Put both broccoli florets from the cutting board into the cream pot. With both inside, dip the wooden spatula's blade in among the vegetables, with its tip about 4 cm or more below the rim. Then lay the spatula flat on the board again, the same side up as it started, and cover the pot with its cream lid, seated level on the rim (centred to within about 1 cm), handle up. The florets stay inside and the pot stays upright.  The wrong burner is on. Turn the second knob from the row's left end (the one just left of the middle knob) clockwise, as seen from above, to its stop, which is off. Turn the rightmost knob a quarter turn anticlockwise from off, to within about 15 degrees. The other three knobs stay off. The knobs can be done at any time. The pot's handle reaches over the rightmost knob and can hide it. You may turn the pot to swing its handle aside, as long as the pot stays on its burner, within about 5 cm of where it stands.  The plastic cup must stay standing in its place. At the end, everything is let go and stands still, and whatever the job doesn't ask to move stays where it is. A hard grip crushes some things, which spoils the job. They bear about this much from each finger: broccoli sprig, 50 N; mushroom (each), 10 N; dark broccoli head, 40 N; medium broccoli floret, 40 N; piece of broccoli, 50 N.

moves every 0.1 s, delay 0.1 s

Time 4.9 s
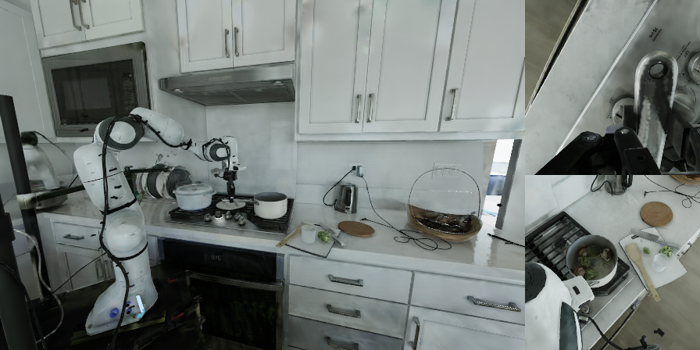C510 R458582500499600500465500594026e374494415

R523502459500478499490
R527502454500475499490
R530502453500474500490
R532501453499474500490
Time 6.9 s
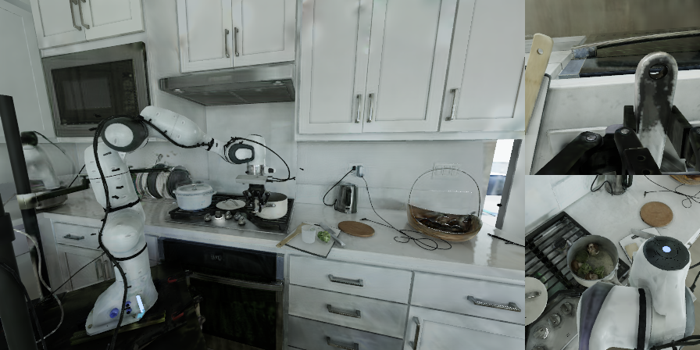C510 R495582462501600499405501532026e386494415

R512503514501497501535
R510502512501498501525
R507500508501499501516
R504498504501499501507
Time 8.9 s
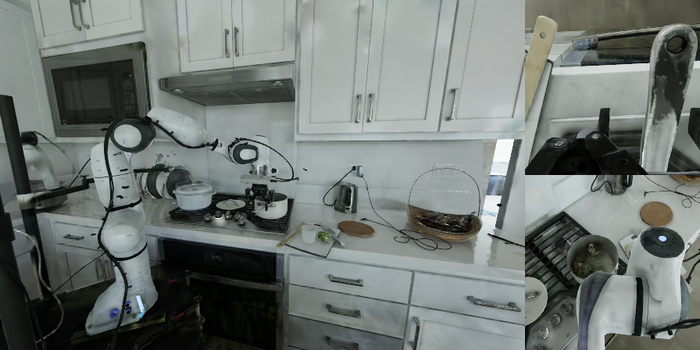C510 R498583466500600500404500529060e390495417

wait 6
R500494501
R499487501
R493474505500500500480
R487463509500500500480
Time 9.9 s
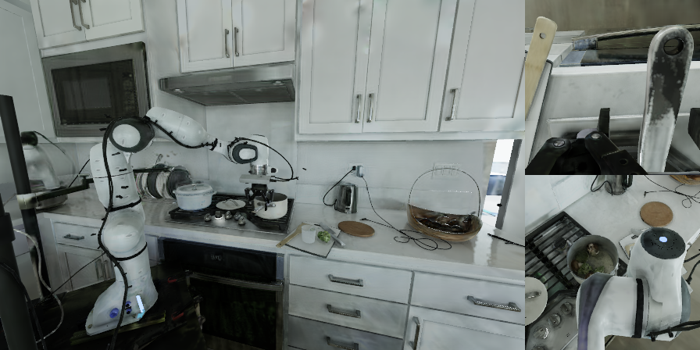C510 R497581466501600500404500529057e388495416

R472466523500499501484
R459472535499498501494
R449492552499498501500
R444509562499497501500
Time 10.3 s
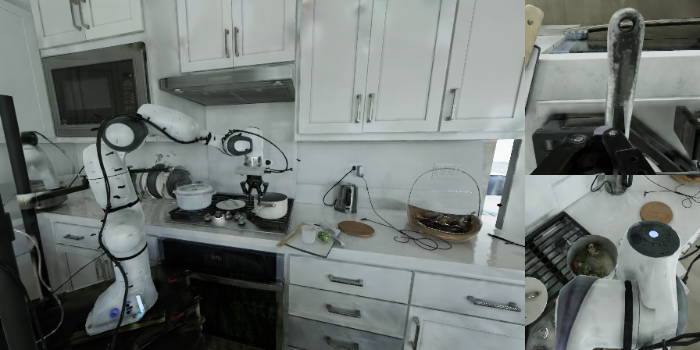C510 R486572477501600501403501526040e383494415

R451534566
R463551567
R478557559
R489557553
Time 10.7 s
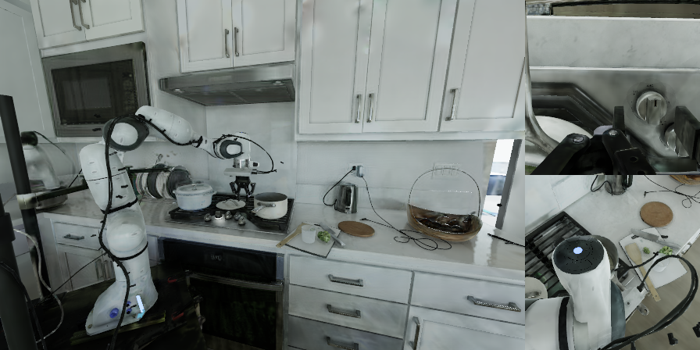C510 R473582494500600500403500523040e382494417

R497545540
R502533530
R504518519
R505508512
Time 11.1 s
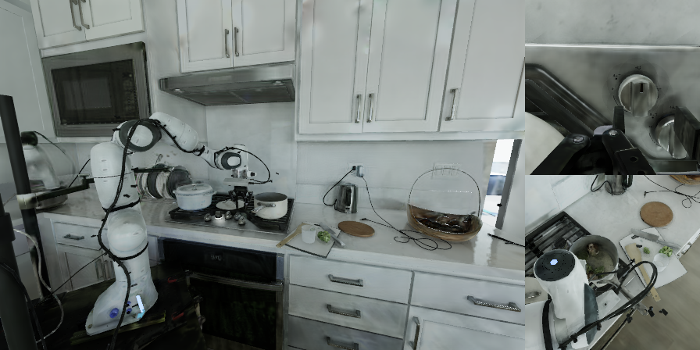C510 R471594503500600500403500523040e387495422

R505502508
R504499507
R504500507
R503500506
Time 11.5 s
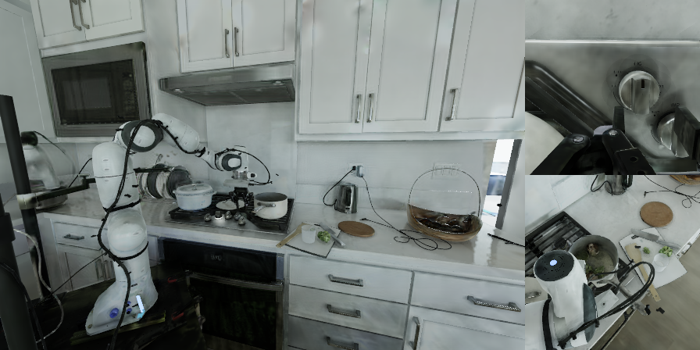C510 R471594504500600500403500525040e388495423

R504501504
R503501501
R503501499
R502500498
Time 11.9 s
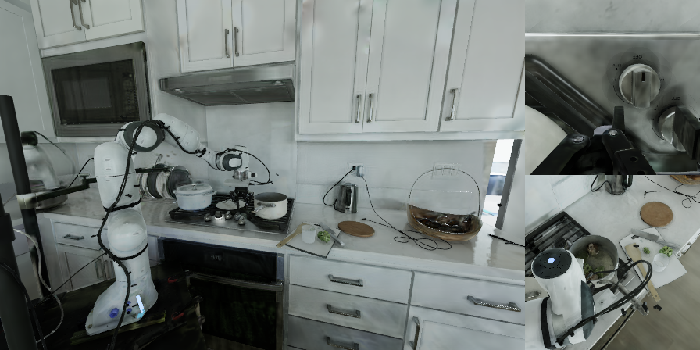C510 R472595505500600501403500525040e389495424

R501499498
R500499498
R499499498
R499500498
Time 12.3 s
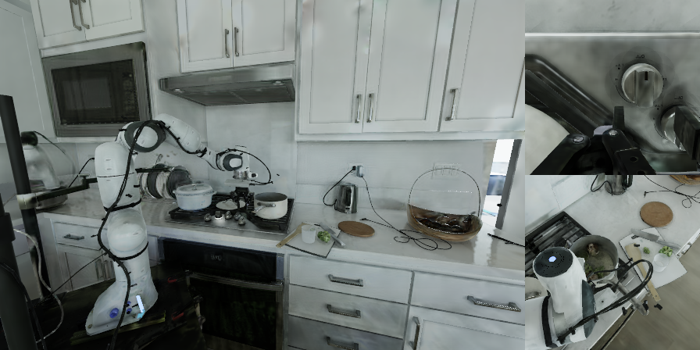C510 R472595505500600500403500525040e389495424

R499500498
R499500498
R499500498
R499500498
R499500498
R499500498
R499500498
R498500498
R498500499
R498500499
R498500499
R498504498
R498508499
R497521499
R497532500
R499537501
R501539503
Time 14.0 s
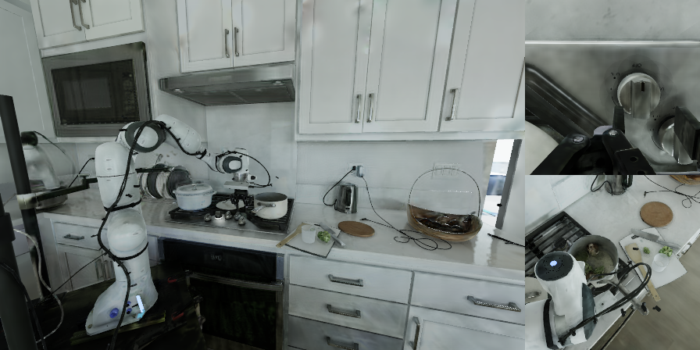C510 R470602504499600499403499524040e390496425

R503532504
R504526504
R504516504
R504509504
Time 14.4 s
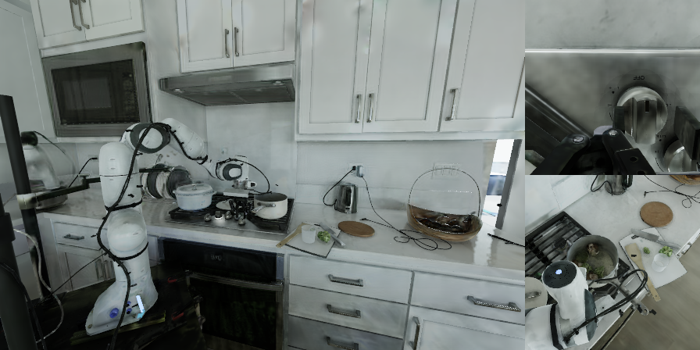C510 R470609504498600499403499524040e392496426

R504505504501500498460
R504503505501500498460
R504503505501501498464
R503503504501501499474
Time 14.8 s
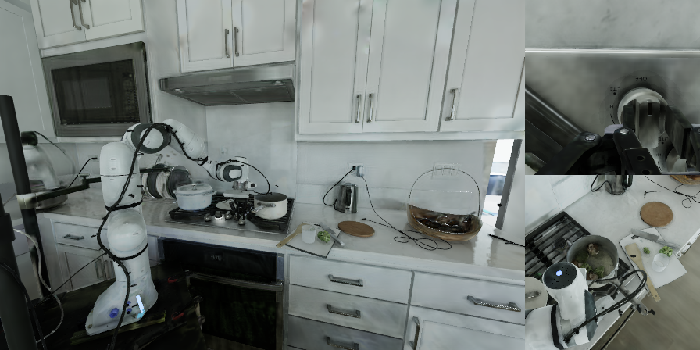C510 R471609504499600499403500524017e392497427

R502503502501488499483
R502503502501475500485
R502503502501454500485
R501503502501440500485
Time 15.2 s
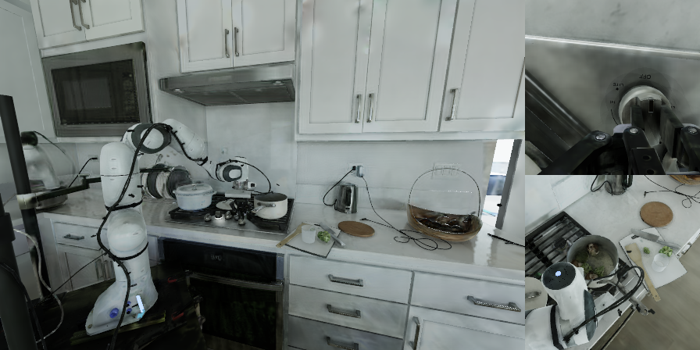C510 R471609504500600499400500504015e392497427

R501503502501431501490
R500503502501427501490
R500503502500429501490
R499503502500432502490
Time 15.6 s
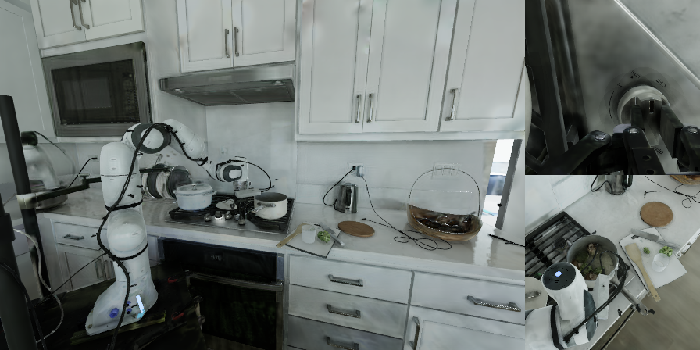C510 R472609504502600500422501438016e392497427

R499503502500443502490
R498503501499453502490
R498503501499467502490
R497503501499478502490
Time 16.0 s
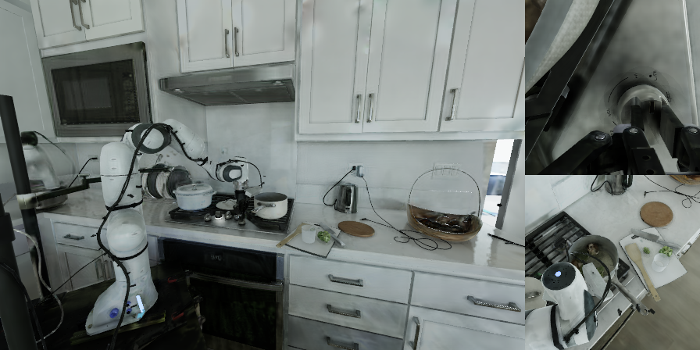C510 R472609505502600501462501407016e392497427

R497503500499487502490
R497502500499492502490
R497503500499495502490
R497503500499497503490
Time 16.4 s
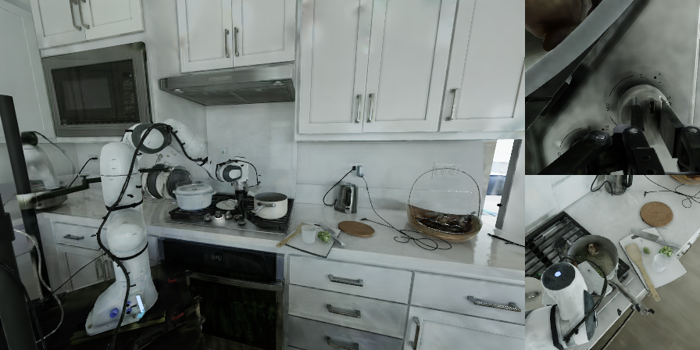C510 R472609505502600501471501404016e392497427

R497503500499498503523
R497502500499499503523
R497502500499499503523
R500500502500500501514
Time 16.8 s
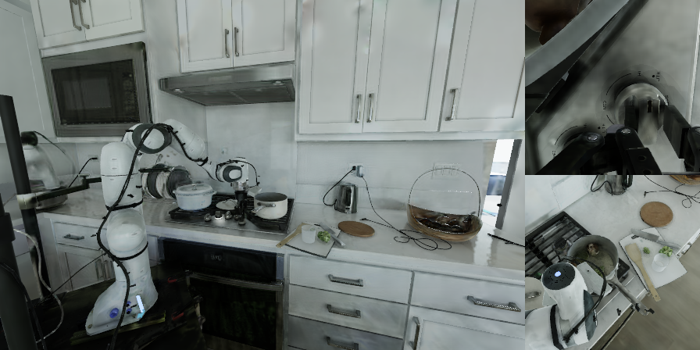C510 R471611504500600499473499404034e393497427

R502496503501501500505
R502495503
R501495502
R500497501
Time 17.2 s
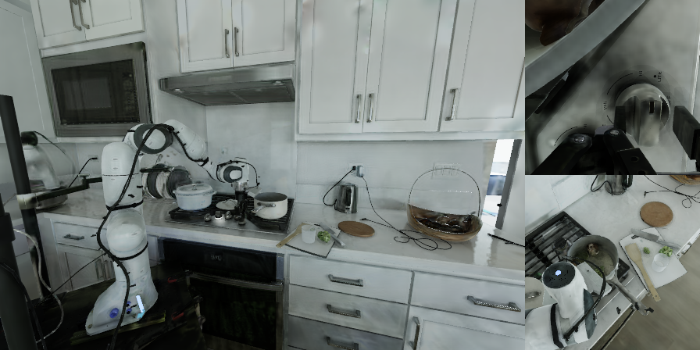C510 R471610505500600500473500404039e393497428

hold
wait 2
R498494500
R497489500
R493476502
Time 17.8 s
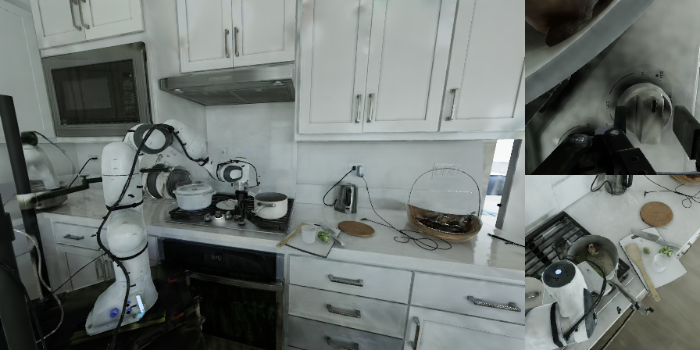C510 R471609505500600500473500404039e393497427

R490463504
R478459511
R468459516500502499500
R451472526500504499500
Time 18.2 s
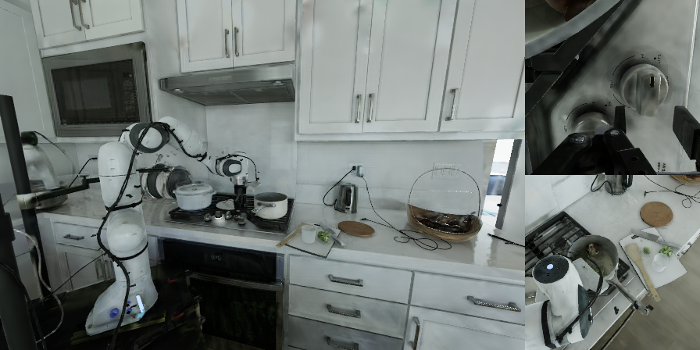C510 R467599508499600500473500404039e389496426

R438483533500505500500
R430492537500506500500
R427498537499507499500
R436500529499507499500
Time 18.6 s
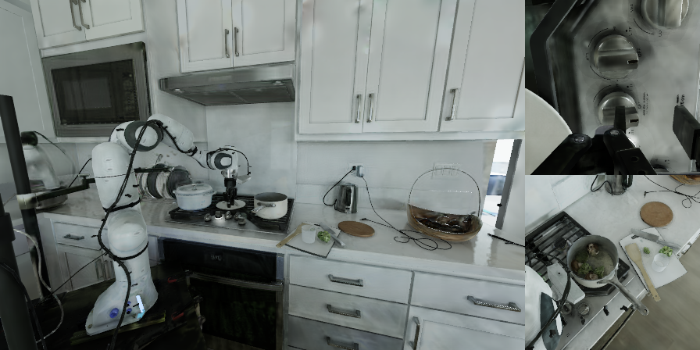C510 R446594522499600500469500405039e384495425

R445501523499506499500
R462501513500505499500
R475501506500504499500
R487501500500503499500
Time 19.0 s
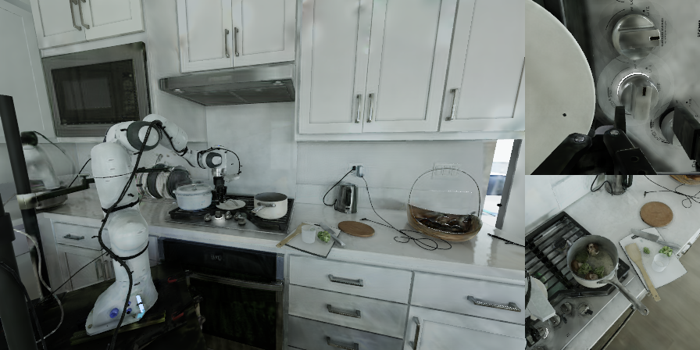C510 R434594528499600500466499406039e382495426

R494501496
R497501495
R497501495
R497501495
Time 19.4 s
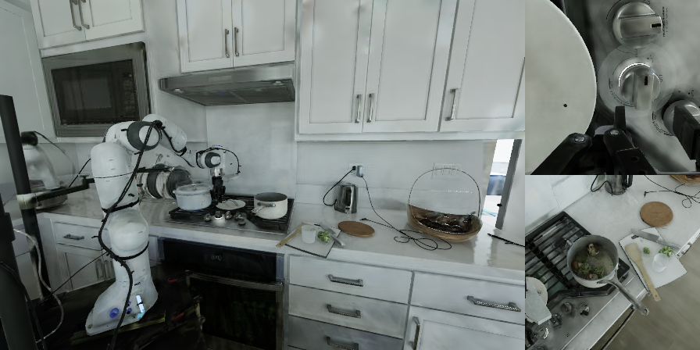C510 R433594528499600500465499406039e381495426

R497501495
R497501495
R498500496
R499500498
